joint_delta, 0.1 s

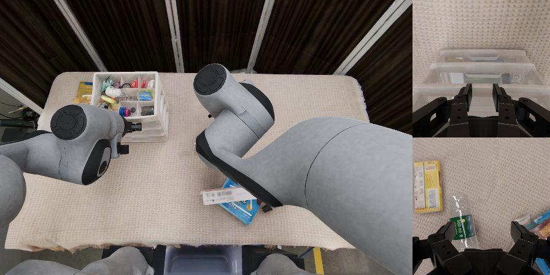R joints 8 -1 16 -139 -28 137 63, 467 -96 177, 17 -28 -95, -89 -46 -2, 78. L joints -13 -10 20 -163 18 176 121, 446 268 150, 38 1 -93, -6 100 -1, 30. Camera 150 -12 841, 37 2 -93, 5 -100 0

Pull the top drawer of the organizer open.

R524579512545413508560499 L498500501500496500504499
